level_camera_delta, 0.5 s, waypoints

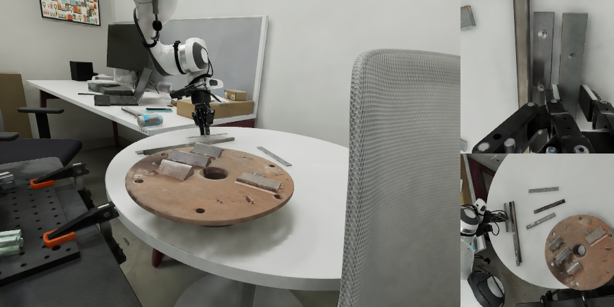R -75 274 962, 17 96 -22, -60 28 75, 22. Camera 298, 3 34 94, 100 -9 0

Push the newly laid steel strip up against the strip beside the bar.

R501505504501498500515
